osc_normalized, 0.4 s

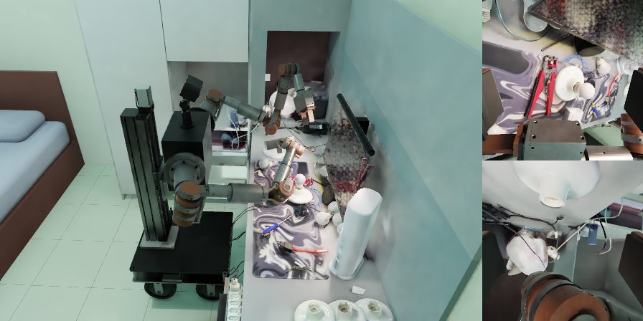R 500 230 143, -9 85 -52, -97 -19 -14, 72. L 659 230 282, 26 -58 -77, 23 -74 63, 72. Base. Camera 376 -1427 1157, -3 82 -56, 100 4 0

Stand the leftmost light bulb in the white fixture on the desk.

[0.000, 0.000, 0.000, 0.000, 0.000, 0.000, -0.99, 0.000, 0.000, 0.000, 0.000, 0.000, 0.000, -1.00, -0.006, -0.126, -0.020]
